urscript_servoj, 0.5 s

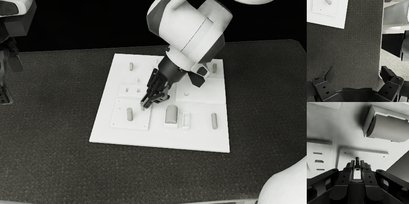R joints -9 27 25 -128 45 143 17, 481 -8 49, -15 58 -80, -99 -9 12, 12. L joints 1 -40 1 -154 0 111 46, 323 255 296, -4 -1 -100, -100 -1 4, 85. Camera -124 14 706, 67 -4 -74, -8 -100 -1
servoj([-0.1532, 0.4792, 0.4446, -2.2261, 0.7886, 2.5009, 0.3031]) # right
rq_move(220) # right
servoj([0.0123, -0.6959, 0.0128, -2.6827, -0.0067, 1.9447, 0.8014]) # left
rq_move(0) # left

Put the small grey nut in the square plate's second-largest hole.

servoj([-0.1644, 0.4860, 0.4599, -2.2382, 0.8205, 2.5309, 0.2574]) # right
rq_move(255) # right
